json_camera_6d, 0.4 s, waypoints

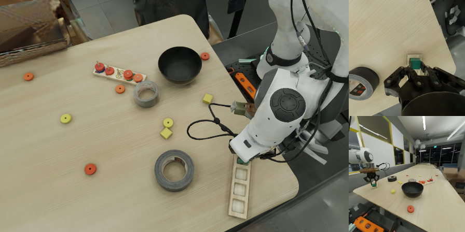R 231 132 782, 1 44 90, 98 18 -10, 32. Camera 795, 0 -46 -89
{"arm": {"position": [0.231, 0.132, 0.782], "rotation": [0.211, -0.877, 0.431, 0.977, 0.184, -0.104], "gripper": 0.032}}

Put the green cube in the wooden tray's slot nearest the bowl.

{"arm": {"position": [0.230, 0.139, 0.789], "rotation": [0.214, -0.871, 0.442, 0.977, 0.186, -0.106], "gripper": 0.000}}
